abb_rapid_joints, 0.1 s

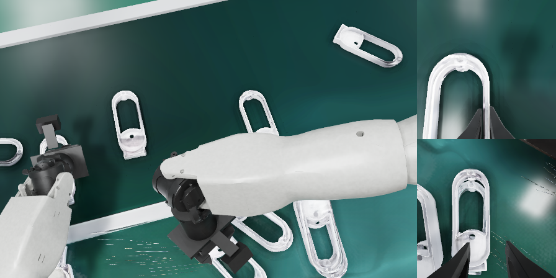R joints -69 -37 100 110 7 43 91, 354 -64 121, -34 -19 -92, -48 88 0, 35. L joints 16 25 -30 -86 58 45 -36, 660 193 16, 60 -1 -80, -1 -100 1, 8. Camera 166 -3 1008, 42 -11 -90, -25 -97 0
T_ROB_R: MoveAbsJ [-68.8,-37.3,100.0,109.9,7.1,42.9,90.6], vmax, fine, tool0;
T_ROB_R: g_MoveTo 35.5;
T_ROB_L: MoveAbsJ [16.4,25.3,-30.5,-85.8,58.1,45.4,-35.7], vmax, fine, tool0;
T_ROB_L: g_MoveTo 7.8;

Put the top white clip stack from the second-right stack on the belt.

T_ROB_R: MoveAbsJ [-68.8,-37.3,99.6,110.2,7.8,43.1,90.3], vmax, fine, tool0;
T_ROB_R: g_MoveTo 36.3;
T_ROB_L: MoveAbsJ [16.6,25.4,-29.8,-85.7,57.6,45.5,-35.8], vmax, fine, tool0;
T_ROB_L: g_MoveTo 22.8;
